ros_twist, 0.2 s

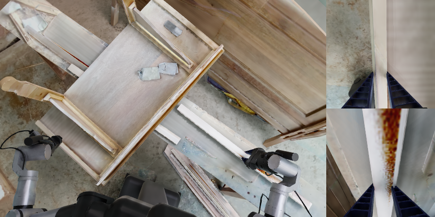R 404 -396 39, 5 17 -98, -95 32 0, 34. L 116 592 4, 15 15 -98, 93 -35 9, 28. Camera 278 97 1220, 18 2 -98, 34 -94 5

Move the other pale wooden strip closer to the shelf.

right_twist: {linear: {x: 0.004, y: 0.008, z: -0.070}, angular: {x: 0.01, y: 0.00, z: -0.11}}
right_gripper: {position: 0.000}
left_twist: {linear: {x: 0.000, y: 0.003, z: 0.000}, angular: {x: 0.00, y: 0.00, z: 0.00}}
left_gripper: {position: 0.000}
